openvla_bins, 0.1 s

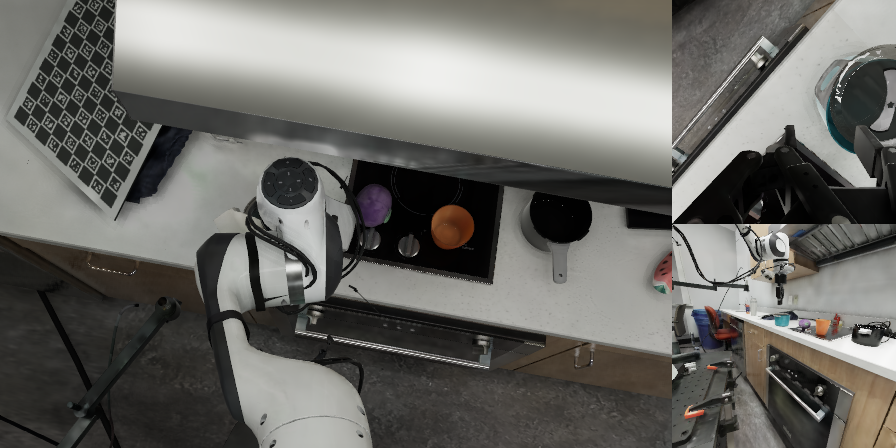R -65 32 1153, -2 23 97, -52 -83 19, 49. Camera 1269, 0 -29 -96

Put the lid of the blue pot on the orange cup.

124 124 130 127 129 130 127
